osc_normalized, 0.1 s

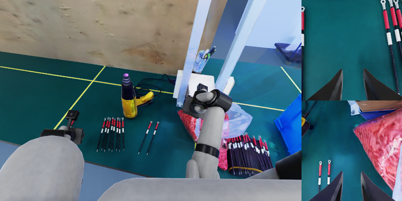R 529 -118 160, 54 14 -83, -24 -92 -32, 25. L 451 394 60, 57 -3 -82, -6 -100 0, 29. Base. Camera 66 60 690, 70 -1 -71, 1 -100 2

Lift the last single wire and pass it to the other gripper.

[0.016, 0.088, -0.035, 0.057, 0.034, 0.005, 0.33, -0.024, 0.095, -0.019, -0.002, 0.016, 0.027, 0.33, 0.000, 0.000, -0.002]
